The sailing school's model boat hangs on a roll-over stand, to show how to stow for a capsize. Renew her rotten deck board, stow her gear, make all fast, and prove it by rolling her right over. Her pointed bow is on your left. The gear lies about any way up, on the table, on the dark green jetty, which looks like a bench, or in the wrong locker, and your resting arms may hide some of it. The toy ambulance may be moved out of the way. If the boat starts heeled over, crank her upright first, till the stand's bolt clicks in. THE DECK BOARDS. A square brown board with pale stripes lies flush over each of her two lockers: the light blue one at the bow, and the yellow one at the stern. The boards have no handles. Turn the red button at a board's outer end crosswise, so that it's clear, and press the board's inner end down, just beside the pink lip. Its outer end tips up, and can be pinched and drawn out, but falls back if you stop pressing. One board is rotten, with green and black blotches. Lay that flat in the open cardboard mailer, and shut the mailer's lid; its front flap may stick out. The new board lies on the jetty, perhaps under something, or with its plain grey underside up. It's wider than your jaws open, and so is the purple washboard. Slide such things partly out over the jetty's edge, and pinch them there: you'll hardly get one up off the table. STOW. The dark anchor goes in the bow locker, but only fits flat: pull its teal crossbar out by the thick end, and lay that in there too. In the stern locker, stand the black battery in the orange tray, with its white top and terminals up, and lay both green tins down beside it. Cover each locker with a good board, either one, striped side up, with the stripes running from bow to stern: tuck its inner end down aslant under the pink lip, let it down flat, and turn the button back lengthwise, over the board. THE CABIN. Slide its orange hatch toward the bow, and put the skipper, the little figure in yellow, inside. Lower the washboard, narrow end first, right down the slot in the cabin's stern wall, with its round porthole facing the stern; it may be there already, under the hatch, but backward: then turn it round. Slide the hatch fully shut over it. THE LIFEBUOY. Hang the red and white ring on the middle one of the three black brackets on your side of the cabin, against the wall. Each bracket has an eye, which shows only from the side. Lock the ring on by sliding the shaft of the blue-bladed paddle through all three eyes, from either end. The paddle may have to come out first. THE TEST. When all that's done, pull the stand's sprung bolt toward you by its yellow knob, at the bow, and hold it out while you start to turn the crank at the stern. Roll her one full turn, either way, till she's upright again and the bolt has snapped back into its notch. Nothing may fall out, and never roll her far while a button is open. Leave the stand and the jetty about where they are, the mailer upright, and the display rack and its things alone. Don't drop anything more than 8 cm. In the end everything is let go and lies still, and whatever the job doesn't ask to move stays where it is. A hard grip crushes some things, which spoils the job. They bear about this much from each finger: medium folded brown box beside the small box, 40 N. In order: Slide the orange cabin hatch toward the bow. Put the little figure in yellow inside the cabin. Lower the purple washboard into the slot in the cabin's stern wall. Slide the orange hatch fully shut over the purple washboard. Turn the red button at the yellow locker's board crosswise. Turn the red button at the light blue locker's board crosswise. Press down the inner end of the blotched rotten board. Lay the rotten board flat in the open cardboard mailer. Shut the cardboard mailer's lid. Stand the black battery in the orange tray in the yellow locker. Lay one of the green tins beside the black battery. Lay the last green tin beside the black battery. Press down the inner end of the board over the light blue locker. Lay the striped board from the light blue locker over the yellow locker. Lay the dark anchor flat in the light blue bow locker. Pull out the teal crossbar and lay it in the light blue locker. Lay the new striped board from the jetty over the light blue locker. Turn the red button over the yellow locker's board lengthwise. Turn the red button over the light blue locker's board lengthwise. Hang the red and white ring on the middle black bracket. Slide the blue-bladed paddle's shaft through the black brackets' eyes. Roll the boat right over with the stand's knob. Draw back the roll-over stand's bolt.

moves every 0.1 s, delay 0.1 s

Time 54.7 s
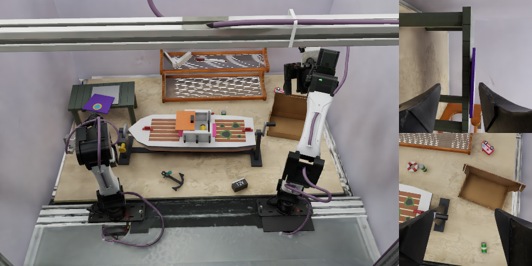C549 R583699486484552584598501518088 L391755497437513577497401514053

L493481523506500502500
L495483518505500502500
L495484515504500502500
L495484514504500502500
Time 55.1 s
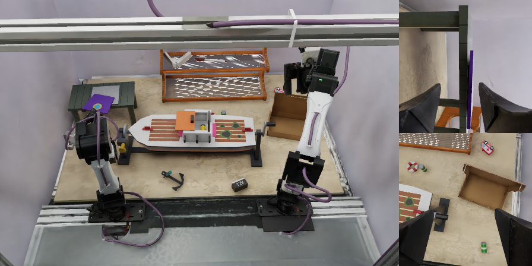C549 R583699486484552584598501518088 L390754501437512577497401513053

L495484517504500502500
L494486517504500501500
L494487517503500501500
L495486514504500502500
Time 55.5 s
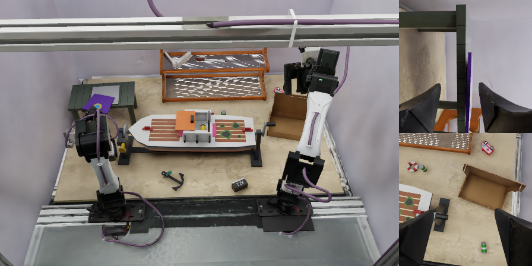C549 R583699486484552584598501518088 L389754504437511577497401512053

L496486512504500502500
L496487509503500501500
L497486508503500501500
L497485508504500502500
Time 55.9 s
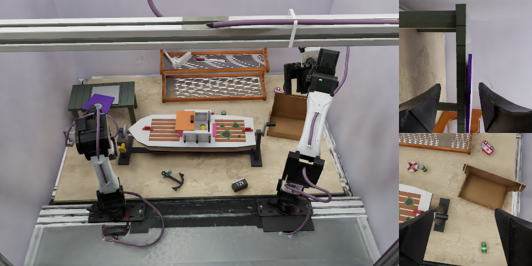C549 R583699486484552584598501518088 L389754505437511577497401512053

L497486507503500502500
L497488506503500501500
L498492503
L499497501
